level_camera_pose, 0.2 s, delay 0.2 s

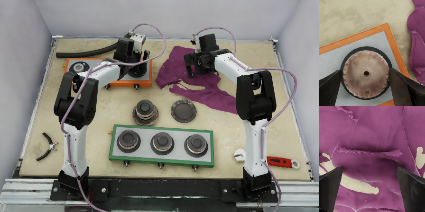R 190 920 692, -16 83 54, 96 0 28, 87. L -88 883 708, 27 61 74, 94 0 -34, 72. Camera 962, 1 87 49, 100 -1 0
R547730423484583554596500528087 L478721427527561574594500466072

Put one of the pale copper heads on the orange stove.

R548733422485584551596500527088 L478721427527562574594500466056
